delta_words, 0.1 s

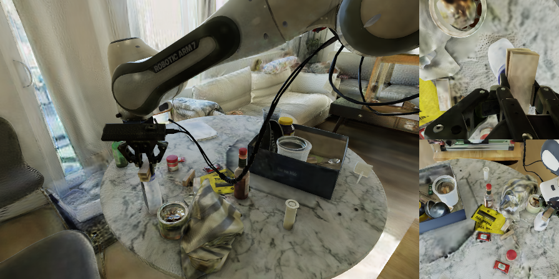R -186 381 558, 0 100 1, -100 0 2, 25. Camera 526, -1 46 89, 100 2 0

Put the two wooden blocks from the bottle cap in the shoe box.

R close 25
